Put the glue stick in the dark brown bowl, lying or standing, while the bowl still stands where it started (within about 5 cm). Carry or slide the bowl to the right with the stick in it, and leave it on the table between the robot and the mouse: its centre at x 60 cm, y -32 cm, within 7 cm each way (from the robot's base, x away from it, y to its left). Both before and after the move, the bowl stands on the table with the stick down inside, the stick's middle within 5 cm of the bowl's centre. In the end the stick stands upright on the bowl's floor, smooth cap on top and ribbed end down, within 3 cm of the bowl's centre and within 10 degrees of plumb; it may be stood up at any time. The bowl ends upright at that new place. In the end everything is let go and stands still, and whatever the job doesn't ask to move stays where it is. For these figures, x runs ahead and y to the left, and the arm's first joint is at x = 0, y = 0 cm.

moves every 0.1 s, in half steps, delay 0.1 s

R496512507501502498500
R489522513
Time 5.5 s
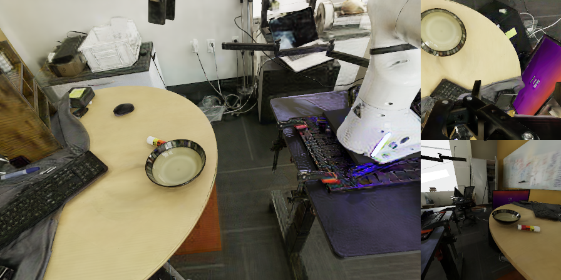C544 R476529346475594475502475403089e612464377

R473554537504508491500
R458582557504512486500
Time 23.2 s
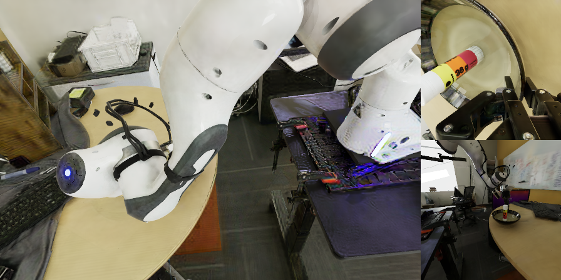C544 R440643360512583554444551435020e531518331

R485520504498498501490
R485518504
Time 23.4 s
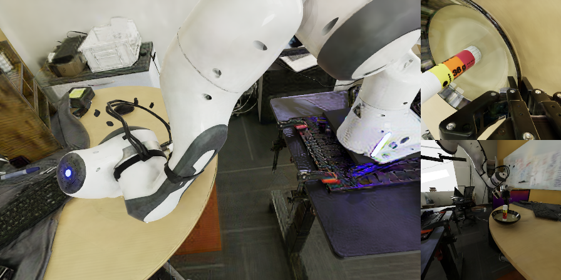C544 R440644360512583554444551435012e530518331

R487514504500500500491
R490508501
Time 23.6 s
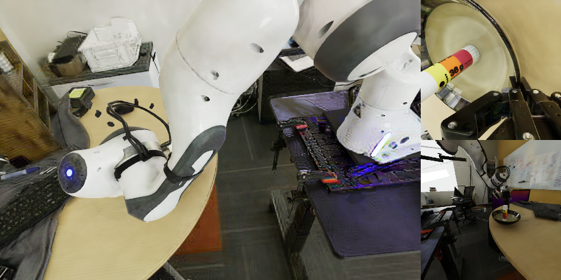C544 R440645361512583554444550434008e530519332

R495506497500500500493
R499506496500498500493
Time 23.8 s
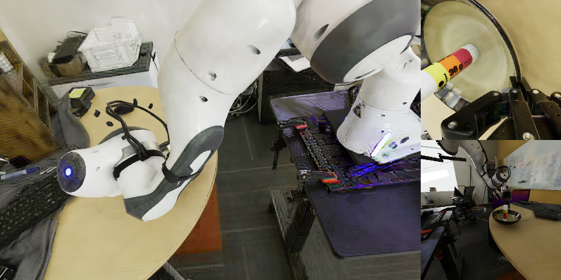C544 R439645361512584554444550434008e529520332

R501502498
R501498498
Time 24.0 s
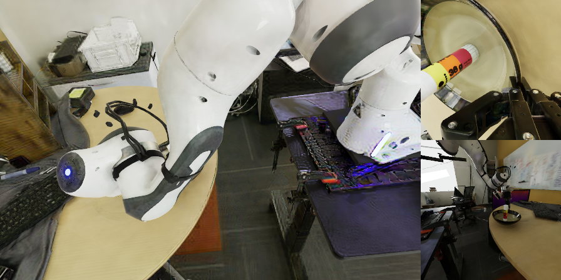C544 R439645361512584554444550434008e529520332

R500484500
R499470504
R494458522
R490446540
R485444573
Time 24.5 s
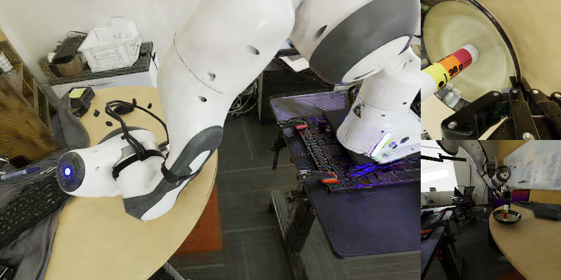C544 R438645361511584554444550434008e529520333

R480442599
R476444629
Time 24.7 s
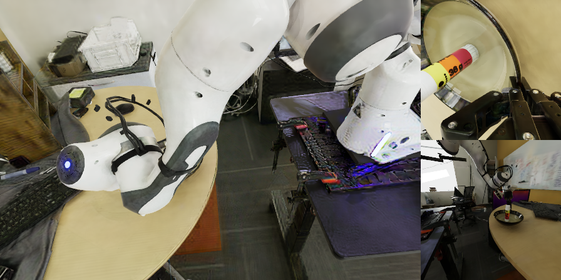C544 R436644366511584553444549434008e528520334

R472448647
R471452657
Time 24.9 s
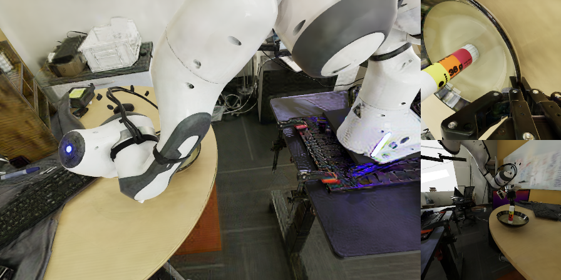C544 R435644372511584553444549434008e526520337

R468454662
R467458657
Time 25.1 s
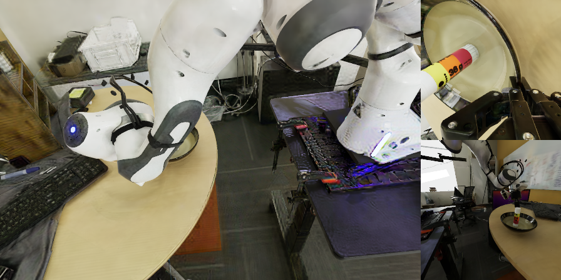C544 R432643386512585552443548433008e523519343

R464460653506498500493
R463464635508496500493
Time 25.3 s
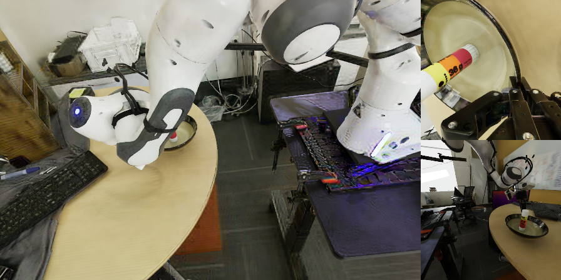C544 R430642398512585551443548433008e521520349

R465468620508496500493
R469470598508496500493
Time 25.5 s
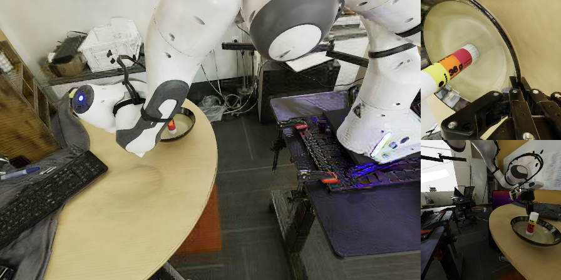C544 R428642408512586550443547433008e519521354

R471472581508496500493
R474476563508496500493
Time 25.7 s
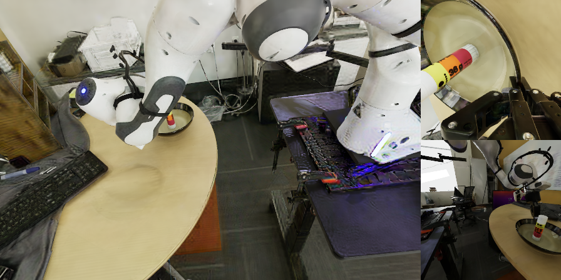C544 R426642415512586550442547433008e518523358

R477482552508496500493
R483486536508496500493
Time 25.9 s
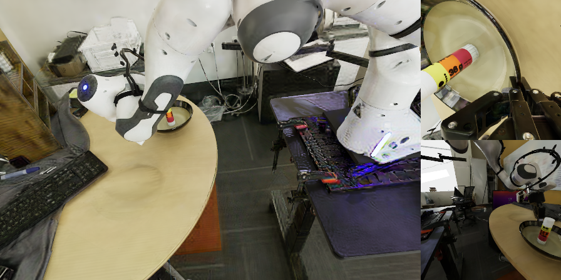C544 R425643420512585551443548433008e517525360

R486490525508496500493
R487490514506496500493
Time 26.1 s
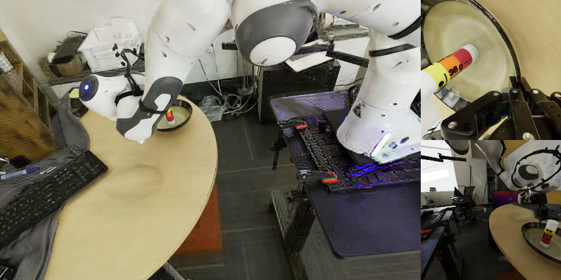C544 R424644422512585551443548434008e516527361

R490490509506496500493
R492494508506496498493
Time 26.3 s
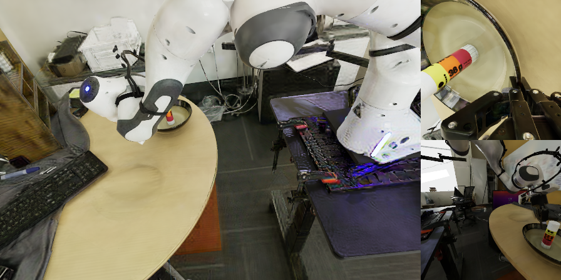C544 R424645423512585551443548434008e516528362

R494498508506498498493
R496502507506498498493
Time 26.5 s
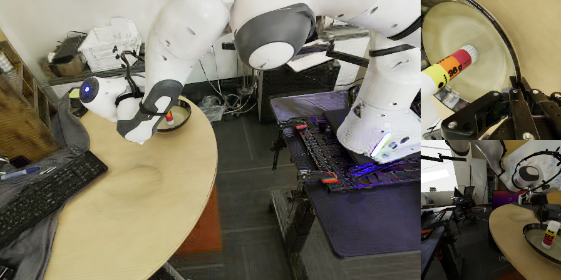C544 R423645423512585552443548434008e516529362

R498506507
R500510506
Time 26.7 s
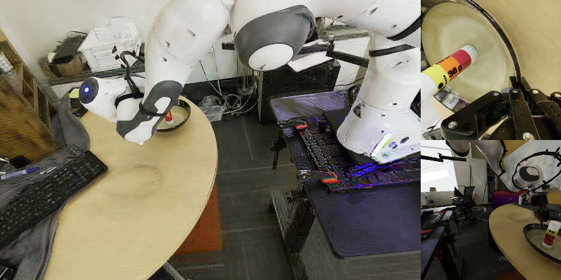C544 R423645423511585552443548434008e516529362

R502512506
R502512506504498499528
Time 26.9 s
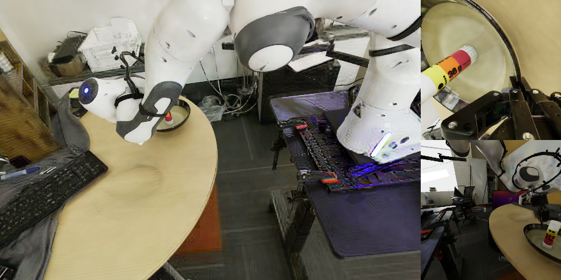C544 R423645423512585552443549434008e516530362

R502512508504498499528
R502512506504498499526
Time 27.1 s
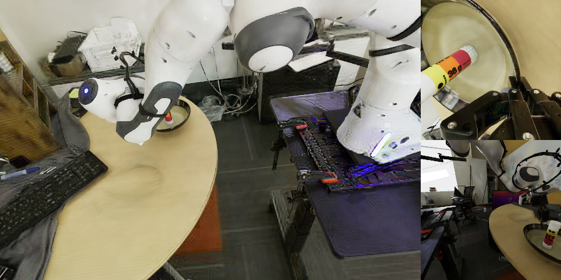C544 R423646423512584552443549434014e515530362

R497504505504498501517
R494488500502498501508
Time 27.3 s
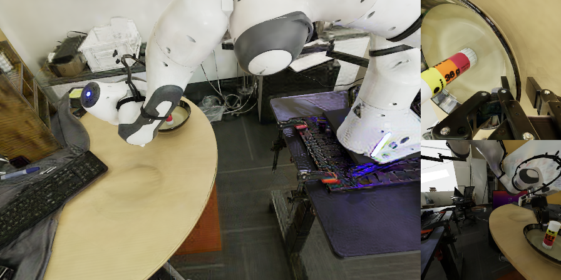C544 R424648423513584553444550434032e515531362

R492476494
R493450483502500501505
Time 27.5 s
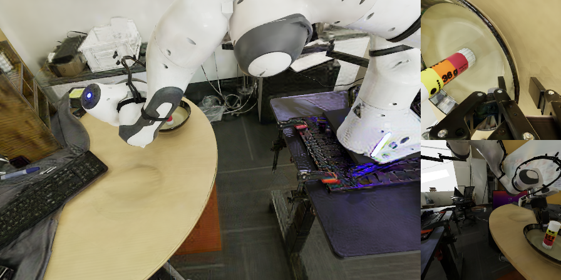C544 R423648423512584553444550434036e515532362

R494430472502500501505
R498396463502500499512
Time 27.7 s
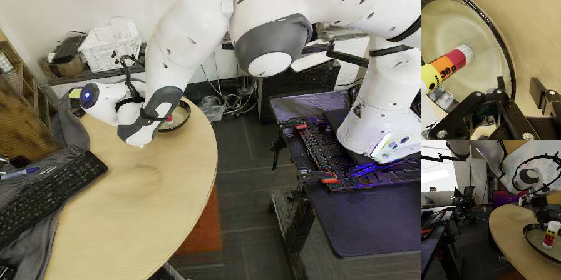C544 R422648423511584553444549433038e515532362

R504370455503502497509
R515374465503502495509
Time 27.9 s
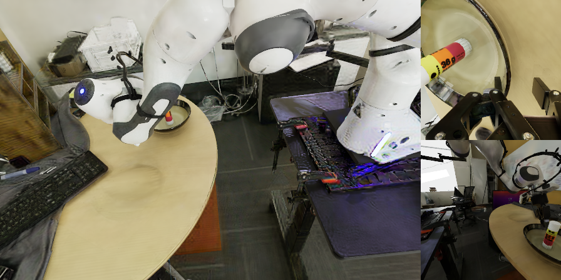C544 R419642420509585553443548433048e516529361

R525390477503502495500
R532426489503502495500
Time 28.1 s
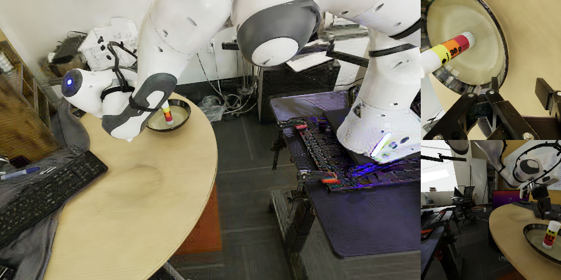C544 R417636418509585553443548433051e517526360

R537456500505502495500
R538474502504502493500
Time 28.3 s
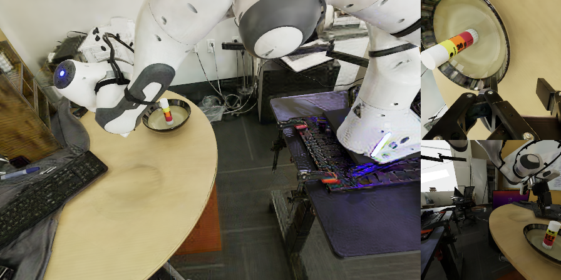C544 R417630416509585552443547433053e518522359

R536480502506500492500
R531478500505500495500
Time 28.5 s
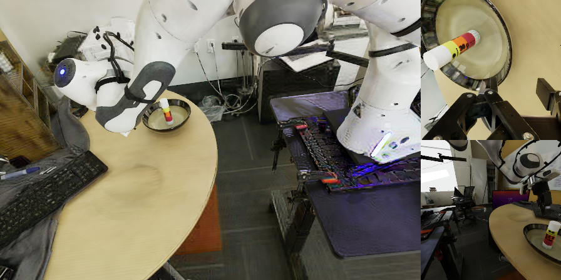C544 R417629417509585552443547433053e518522359

R529476498505500495500
R526478497503500495500
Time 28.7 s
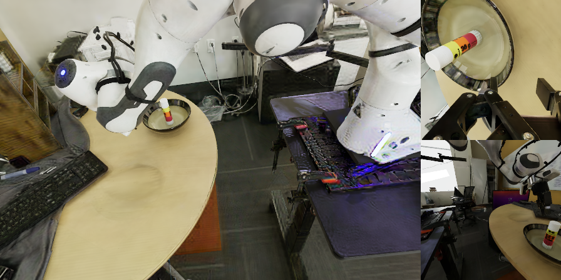C544 R418629417510585552443548433053e518522359

R525484499
R519492501
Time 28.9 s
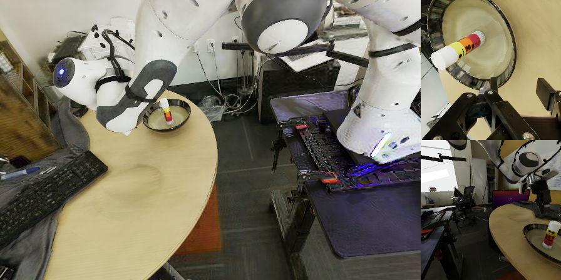C544 R419627416510584554444549433053e519520358

R511500503
R504504505
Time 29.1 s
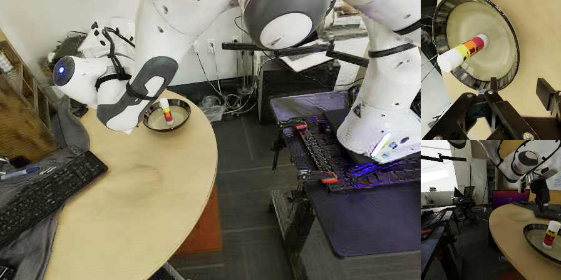C544 R421626416511584554444550433053e519518357

R499504502
R494504502
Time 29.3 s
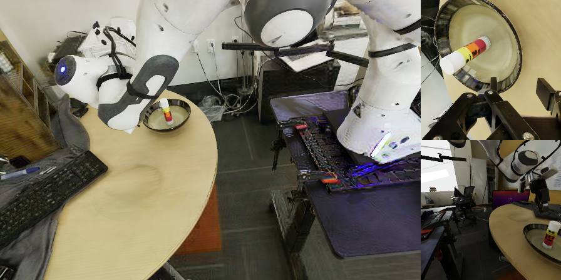C544 R422626416512584553444550434053e520517357

R492502500
R492502500
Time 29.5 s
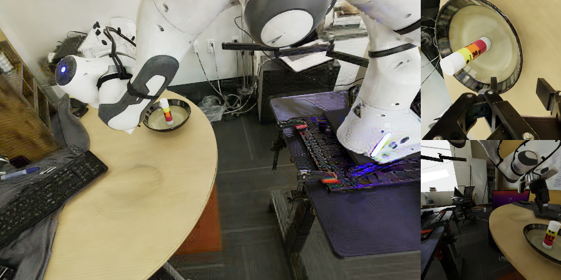C544 R422626416512584553444550434053e520517357

R492502500
R492502500
R492502500
R492502500
R492502500
R492504502
R494504502
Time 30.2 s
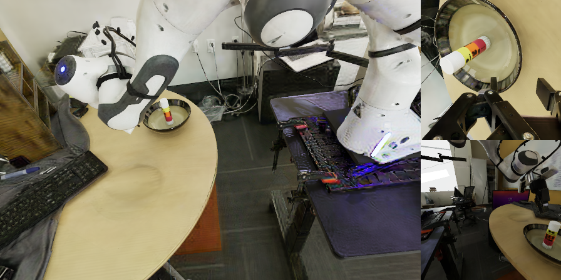C544 R422626416512584553444550434053e520517357

R496506501
R497506503
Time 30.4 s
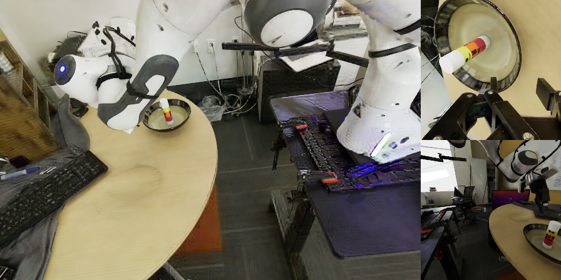C544 R422626416511584553444550434053e520517357

R497506503
R497506503
R499504502
hold
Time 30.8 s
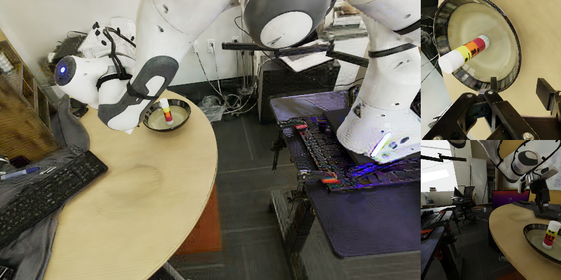C544 R421626416511584554444550434053e519518357

hold
hold
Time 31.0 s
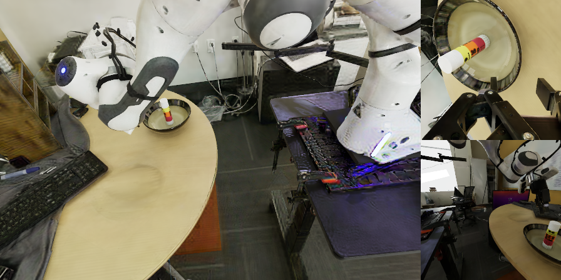C544 R421627417511584554444550434053e519518357

hold
hold
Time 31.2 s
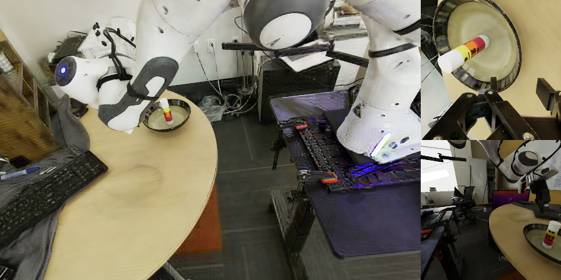C544 R421627417511584554444550434053e519518357

hold
hold
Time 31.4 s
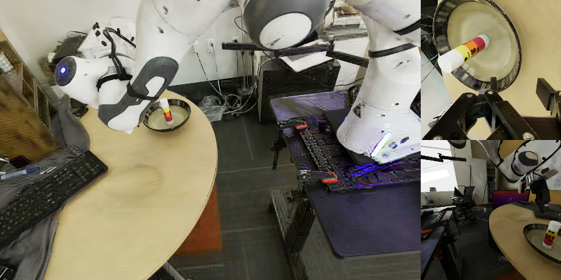C544 R421627417511584554444550434053e519518357

hold
hold
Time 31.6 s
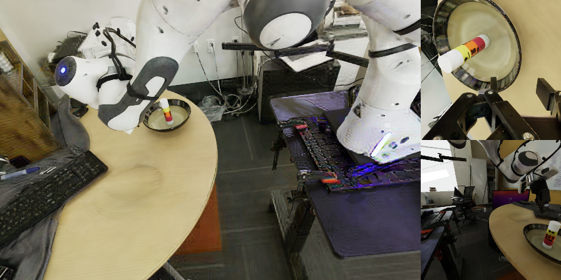C544 R421627417511584554444550434053e519518357

done
